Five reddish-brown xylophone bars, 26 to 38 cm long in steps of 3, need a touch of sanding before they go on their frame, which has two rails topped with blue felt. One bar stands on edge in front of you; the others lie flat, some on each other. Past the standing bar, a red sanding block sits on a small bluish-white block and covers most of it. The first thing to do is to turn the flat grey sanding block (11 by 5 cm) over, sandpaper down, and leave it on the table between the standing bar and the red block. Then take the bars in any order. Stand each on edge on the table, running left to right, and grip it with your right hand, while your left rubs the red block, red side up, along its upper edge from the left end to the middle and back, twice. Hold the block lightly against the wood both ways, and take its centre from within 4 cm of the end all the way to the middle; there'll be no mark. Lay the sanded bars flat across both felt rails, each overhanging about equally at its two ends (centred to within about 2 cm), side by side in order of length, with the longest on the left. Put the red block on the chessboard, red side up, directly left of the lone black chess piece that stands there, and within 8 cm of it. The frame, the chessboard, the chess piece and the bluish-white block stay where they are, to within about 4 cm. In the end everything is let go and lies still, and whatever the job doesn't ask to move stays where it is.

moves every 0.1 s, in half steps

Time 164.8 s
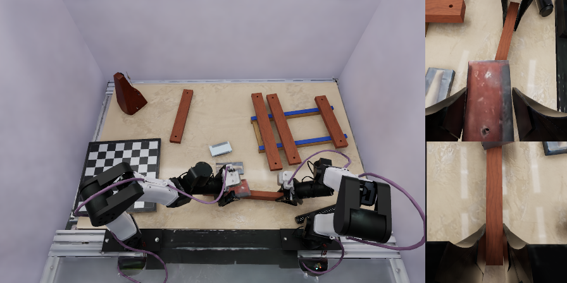C559 R549736328417555508509498600020 L513726332589541518519503402062

L381544502491482516490
L380546500491484518490
L380546500490482520490
L394542500490484520490
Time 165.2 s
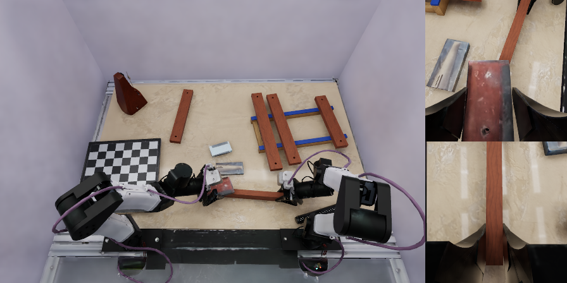C559 R549736328417555508509498600020 L498726334587541527528502404062

L410540496490486520490
L455532492491496518490
L491524489491502516490
L528520487492510514490
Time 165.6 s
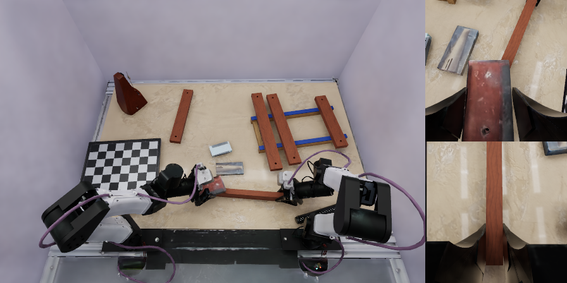C559 R549736328417555508509498600020 L492726334586542530532502405062

L553516490492512512490
L570518488492516512490
L572518489495516511490
L571518491495514509490
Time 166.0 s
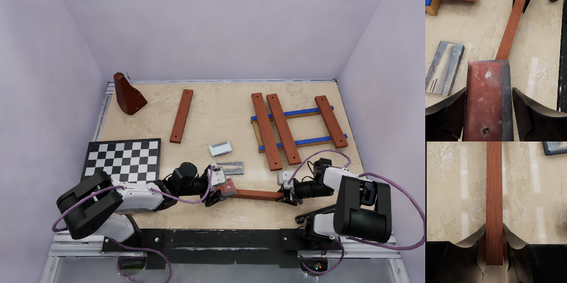C559 R549736328417555508509498600020 L502726332587544522524502403062

L571518491495512509490
L572520493495512509490
L572520495495510509490
L571522497495510509490
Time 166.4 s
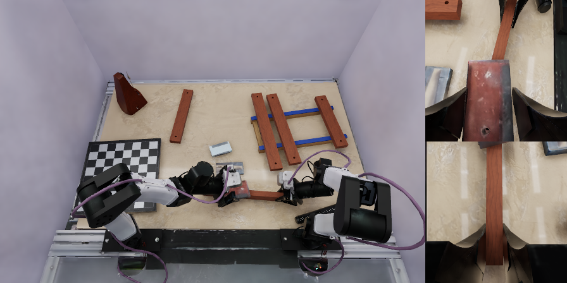C559 R549736328417555508509498600020 L516726331589544515515502401062

L571524497495508511490
L572524495495508511490
L570526494495508511490
L559524496495508511490
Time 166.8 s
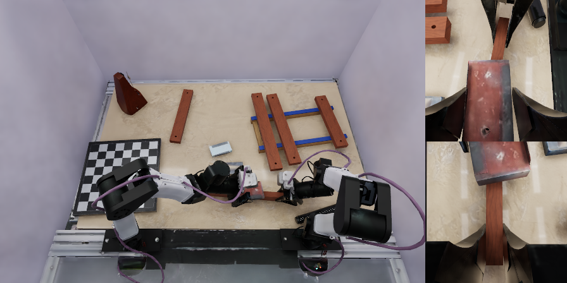C559 R549736328417555508509498600020 L528726330590543510510503401062

L550522499495506509490
L514526502495502509490
L484528504498498508490
L446532506495494509490
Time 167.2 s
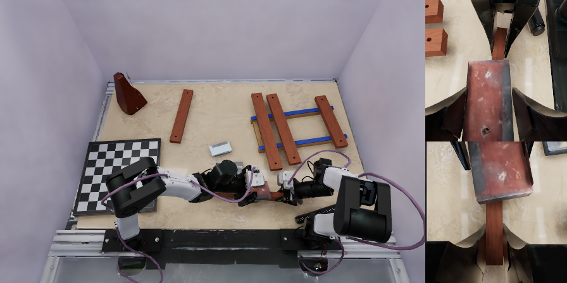C559 R549736328417555508509498600020 L533726330590542509508503400062

L417536506495490509490
L391542505494488513490
L381544509494486515490
L381544509491484516490
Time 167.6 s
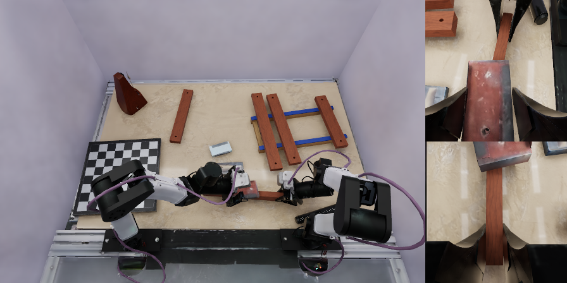C559 R549736328417555508509498600020 L520726331590540514514504401062

L382546507491484518490
L381548504490482520490
L379548502490482520490
L378550499490482520490
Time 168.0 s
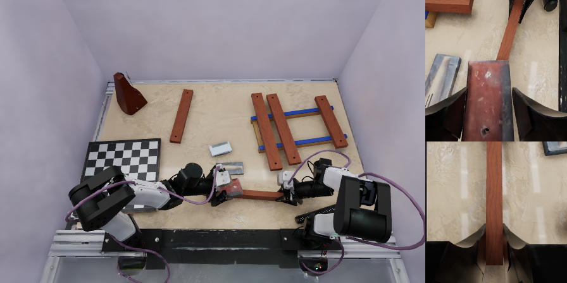C559 R549736328417555508509498600020 L506726333589540522523503403062

L377552501490482520490
L389556496487484523490
L403562490485486525490
L427548480480492528490
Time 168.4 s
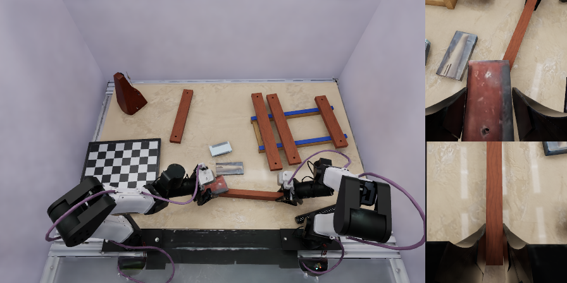C559 R549736328417555508509498600020 L493726335586540530532503405062

L443532474479496530490
L462504481483500522490
L481474495492500514490
L491476504495500509490
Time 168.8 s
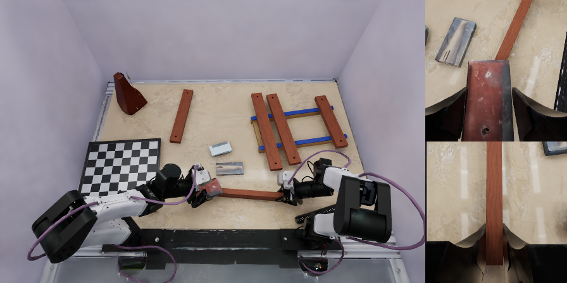C559 R549736328417555508509498600020 L489724333584546529533500406062

L498480508498500506490
L498494508498500506490
L496500507498500508490
L499496510
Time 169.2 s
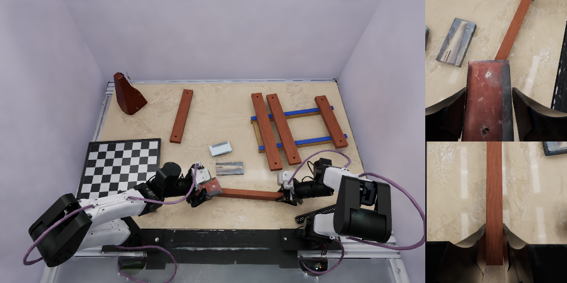C559 R549736328417555508509498600020 L489723332583547529533500406062

L501492511
L501492511
L500496508
L497502503
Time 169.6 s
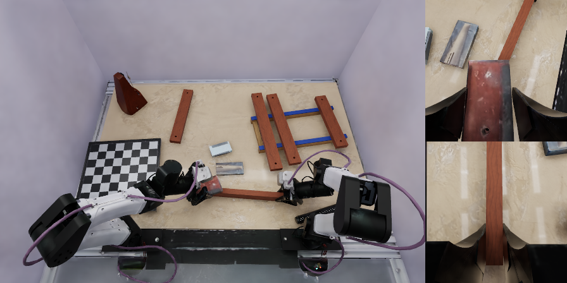C559 R549736328417555508509498600020 L489722333583548529533501406062

hold
hold
hold
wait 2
L508492510502504499490
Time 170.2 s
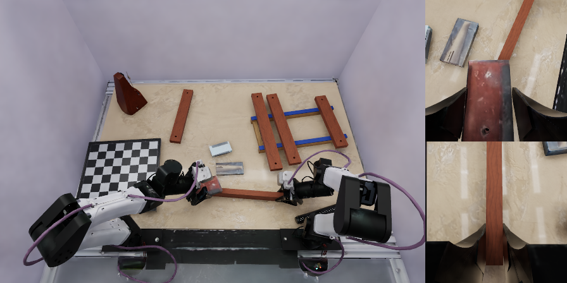C559 R549736328417555508509498600020 L489723334582549529533501406062

L513486520503506497490
R498500493489500501490 L528476557505506495490
R497500489479500502490 L539468585508508492490
R499496489458500503490 L549474615511508491490
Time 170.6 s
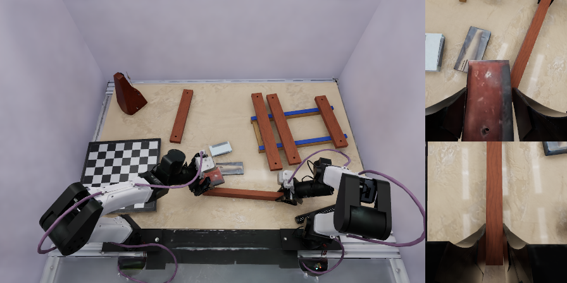C559 R549736328416554507509501600020 L491721344581550530534502406062

R499494489439502504490 L555478631513510489490
R500490492424502504490 L559488639513510489490
R500488492418500502490 L559496639513510489490
R501490496423498502490 L556502629511510489490
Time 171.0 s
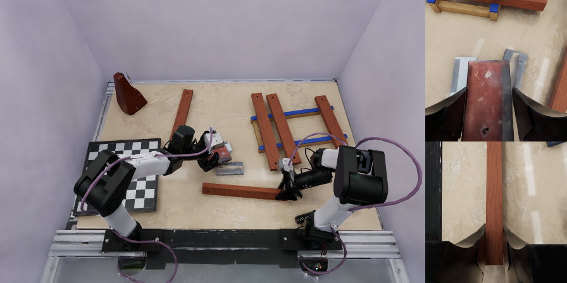C559 R549735330414550491509533594020 L499723368582548532535504406062

R502490499428496499490 L551508618511508491490
R502494501447496498490 L539514583506508493490
R503496503464496496490 L529518554504506495490
R503498503487496494514 L517514519499508496490
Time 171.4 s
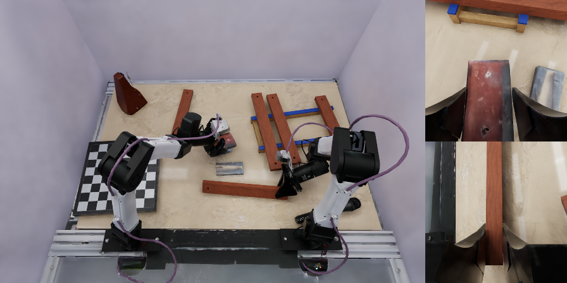C559 R549735331412544480508554584020 L503726382582546533535506406062

R505500505500494494505 L512512501499508496490
R506498510515494492518 L509502496499508496490
R504494509521496491510 L508496494502506494490
R505490514531496492527 L508492494502506494490
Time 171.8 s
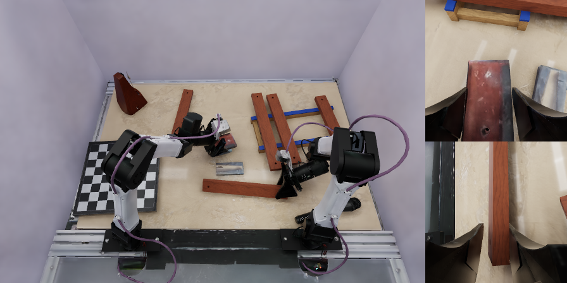C559 R549735332413545481508552585038 L504729383582547532534505406062

R505492520542496491519 L508492494502506494490
R503488519542498491530 L508494494502506494490
R503486518538500492518 L508492494502506494490
R492466514526504489521 L505494495501504496490
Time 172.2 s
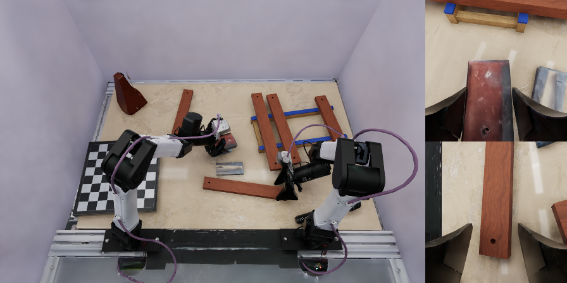C559 R549734335414551491510533594071 L505728383583546531533505406062

R481448517514510485510 L503498497
R453436527514518473505
R430432535515526461500
R406448538525532449500 L499502498
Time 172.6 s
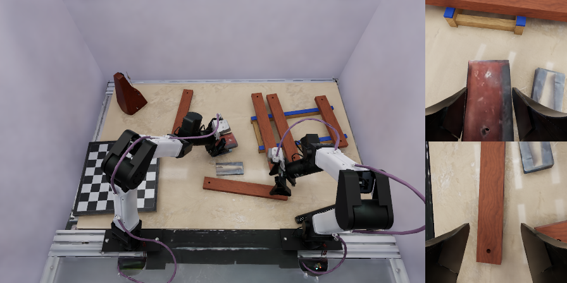C559 R540725339421562500511513598079 L505727383584545530532505405062

R396462546535540441500 L499504498
R397488536533538441494 L499504498
R404502532533536441494 L499504498
R430512528522528452495 L499504498
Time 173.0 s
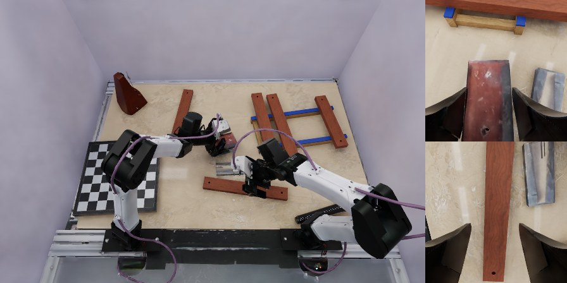C559 R522726336442581509509496600073 L505727383584545530532505405062

R443506528516518465500 L499504498
R469498531512518480500 L499504498
R486494527509516490500 L499504498
R494486523507514496500 L499504498
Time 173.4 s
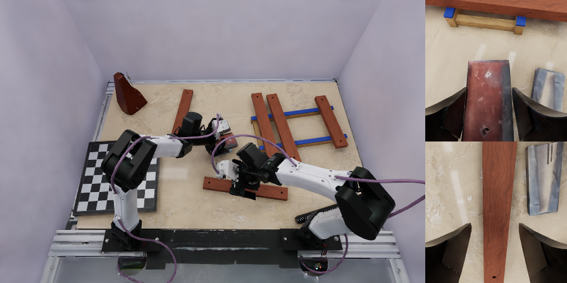C559 R518730337454588512511492599073 L505727383584545530532505405062

R492480523508512500500 L499504498
R490476522508512502500 L499504498
R488474522507510504500 L499504498
R486474521507510504500 L499504498
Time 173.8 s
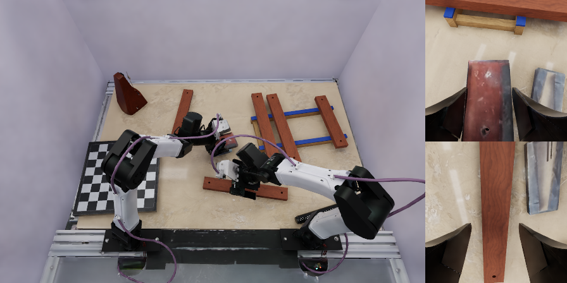C559 R519730337455589513512492599073 L505727383584545530532505405062

R486474519507510504500 L499504498
R489478518507508504500 L499504498
R493486509504506501500
R497492503
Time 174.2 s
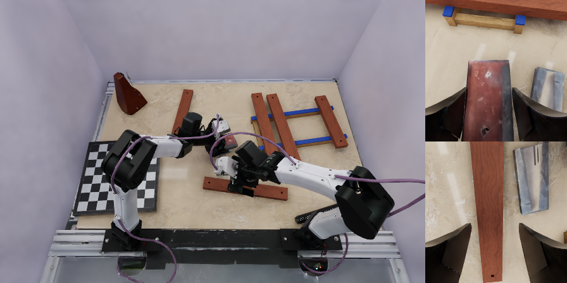C559 R517728340455588516515490598073 L505728383584545530532504405062

R498494501
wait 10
R503506497498498499500 L500502500
R505514495497498497500 L498506499
R510534492490498491500 L497516497496500499490
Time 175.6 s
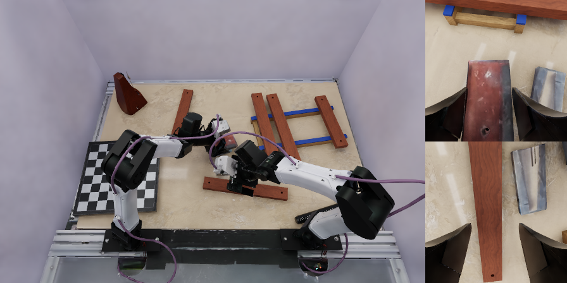C559 R517727340455588517516489598073 L505728383584545531532504405062

R513554489485496486500 L497524495494502500490
R518570486481496480500 L497532495494502500490
R519574484479496480500 L495536495492500500490
R514554487483496485500 L495528495
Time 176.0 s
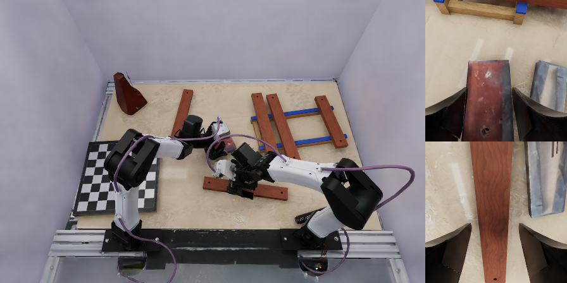C559 R519735338463592510515495599073 L504733381583548529532502405062

R510534492490498491500 L497518497
R505520497493498494500 L497516497496500499525
R504514499495498496500 L497514497494500498525
R504514499 L497514497494500500524
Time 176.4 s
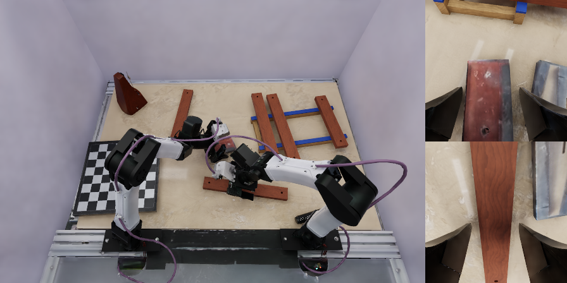C559 R519737338465593508515497599073 L504733381583547529532502405085

R505512497 L497512497
R505512497 L498498499499500498500
R505512497 L499484502501500496500
R505510497 L500452508506498493500
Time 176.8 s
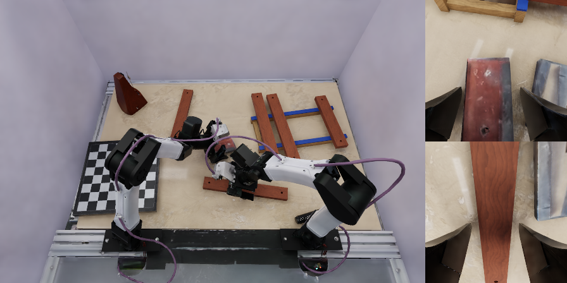C559 R520738337466594507514497599073 L504734381583547529532501405086

R502506499 L498422514511496491500
R500502500498498501494 L476408533505480495500
R498500499499500502494 L453398549499464502500
R498500499499500502460 L420410573487444511495
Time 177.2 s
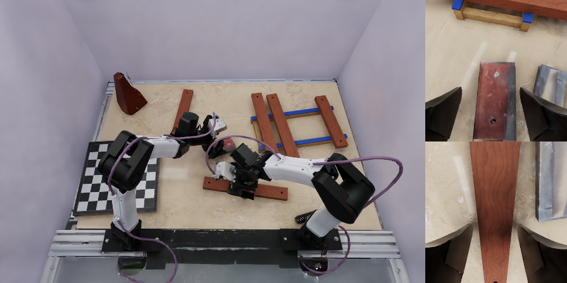C559 R520738337466594506514499599063 L500726385581546536540502408086

R499500498500500500460 L396428590477430516495
R499500498500500500460 L384436603474422520492
R499500498500500500460 L379442601471418521495
R501500498500500500460 L377456599472418519495
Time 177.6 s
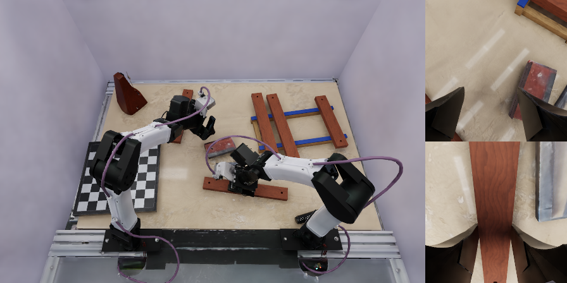C559 R520738338466594506514498599046 L485717401560556556569498428078

R501500498500500500460 L380470598474418518500
R507490491497500497490 L376508595470418519500
R515480483494500492490 L374544590466418520500
R520446481492500492490 L380558581466422520500
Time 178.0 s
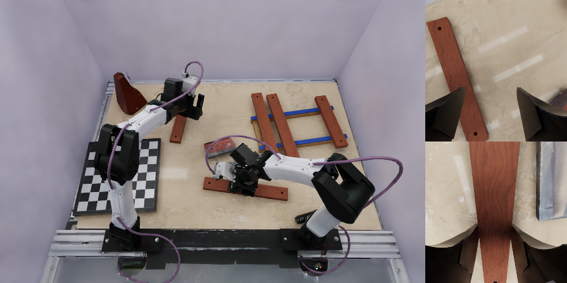C559 R520738337467594505514500599046 L470717419533566567591497458076

R522414481492500492490 L388552575469428516500
R531382502495502496490 L419536561478448513500
R532362526501504502490 L444524551487464509500
R551366564505512505490 L468518524492478508500
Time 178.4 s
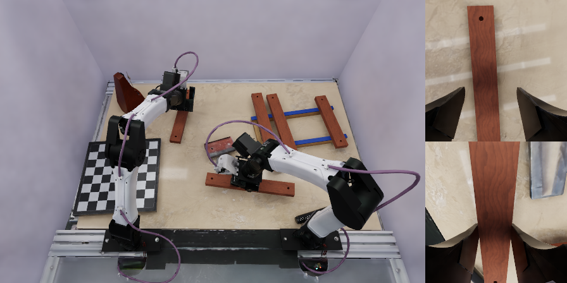C559 R524723339469595503516502599046 L459725429513575565598498482076

R572380586507520504490 L483512508494488507500
R594410605505530504490 L489500501496492505500
R601434615506536502490 L493490502499494504500
R606462619504540501490 L495486505501494504500
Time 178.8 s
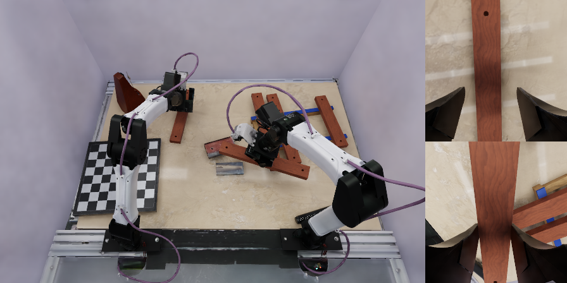C559 R535710354468594512533499595046 L458728429511576564599499484076

R608482621502544501490 L495486505
R608490619500552500490 L494486507
R608488621502560501490 L496486505
R602484619504566501490 L496486505
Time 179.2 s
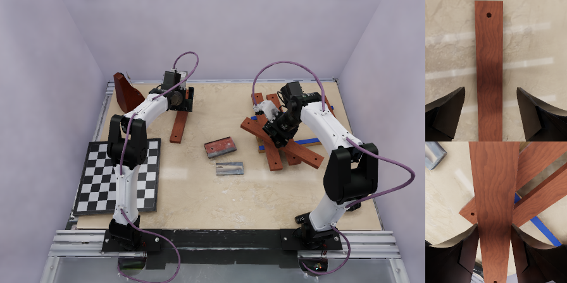C559 R555710376473594519560501580046 L457726430509576564599500486076

R601482615504572501490 L497492503
R595482607504576499490
R593480600507580498490
R584492594509578498490
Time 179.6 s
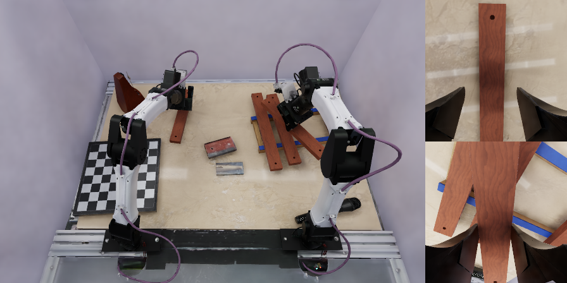C559 R568710392481594528584501555046 L456726430508576564599501487076

R579500588509578498490
R569522579511570499490
R562536575511564497490
R545532556511546497490
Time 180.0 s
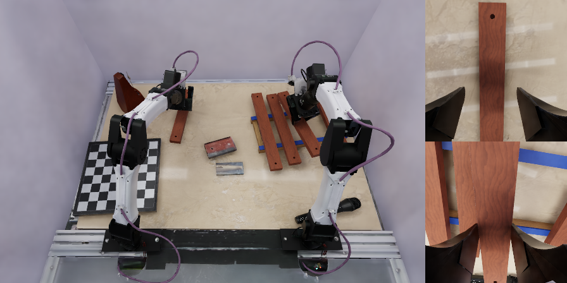C559 R577717401490595530596502527046 L456726430508577564599501487076

R534520541510532494490
R524498534512520495490
R519484528514514494490
R518480526514512495490
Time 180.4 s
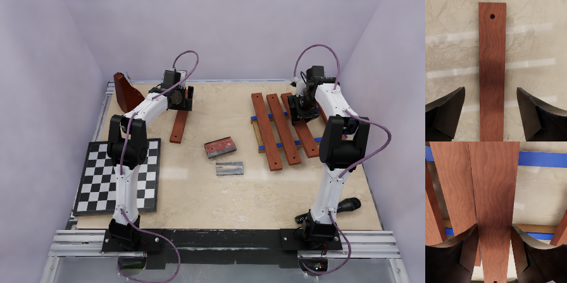C559 R578721403492595530598502520046 L456726430508577564599501487076

R518480524512510495490
R517480521512508495490
R517482521512508495490
R515482521512508495490
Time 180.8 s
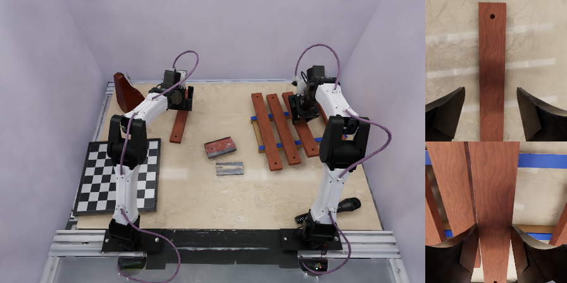C559 R579721404494595531598501518046 L456726430508577564599501487076

R512482518509506496490
R507484512507502496490
R502484507
R499488504
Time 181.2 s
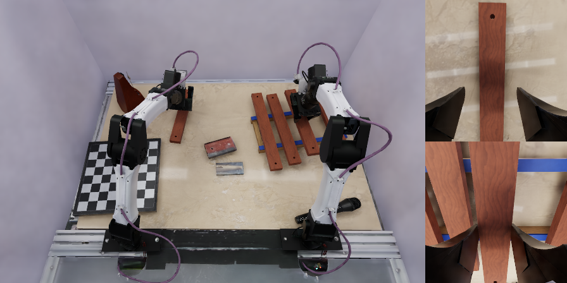C559 R581720405496594534599498516046 L456726430508576564599501487076

R498490501
R498490501
R496490501
R496490501
R498492499
R498492499
R498492499
R498492499
R500492500
R500496500
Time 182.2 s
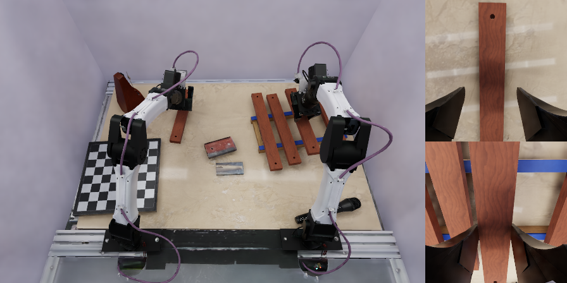C559 R581719406496594535599498516046 L456726430508576564599501487076

hold
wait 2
R501506502 L500506500498502499500
R500510506502500501490 L501514498
R500522508 L500536494494500500500
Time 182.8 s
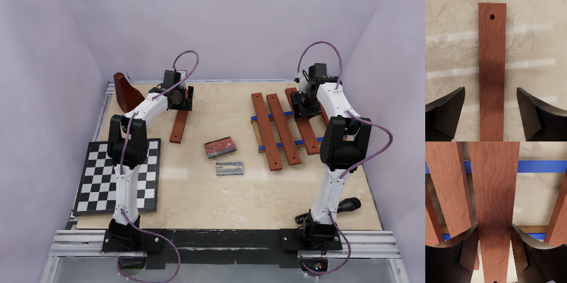C559 R581718406496593535599498516046 L456726430508576564599501487076

R500534508 L501556490489500503500
R496552505 L498570485485500502500
R497568497 L497576482482500503500
R495582486493498502490 L496554484487500503500
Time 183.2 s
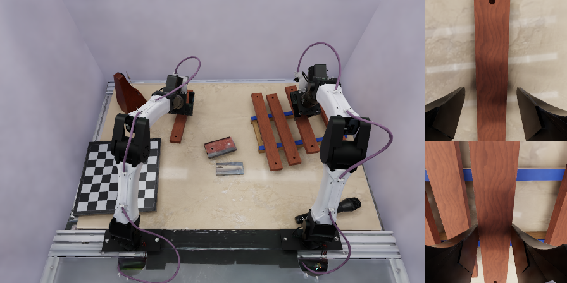C559 R581720408497592539599497515046 L456736429506580559599502487076

R497584482491498502490 L499532487491500502500
R496574484491498502490 L500512492
R495564486491498502490 L500504494
R495554486491498502514 L498504493
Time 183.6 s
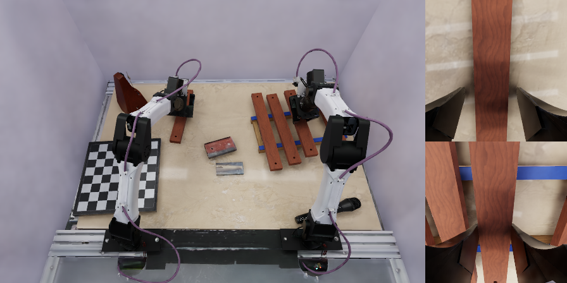C559 R581725407497592539599497515046 L456738428506581558599502487076

R496552484489498501511 L498504493
R497552482487498503511 L498504493
R496552478485498502500 L500504494
R495546474485498502500 L500504494
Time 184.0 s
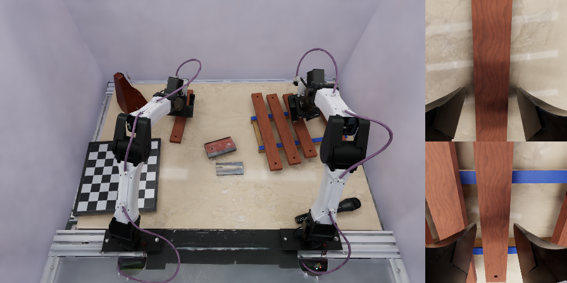C559 R581724409497591541599497515057 L456738428506581558599502487076

R495538474485498502500 L498504493
R494512476489498501500 L498504493498500499494
R492488477493496502500 L500504494498500499494
R485464471500488506500 L500504494498500499460
R477442464506478510500 L500504494498500499460
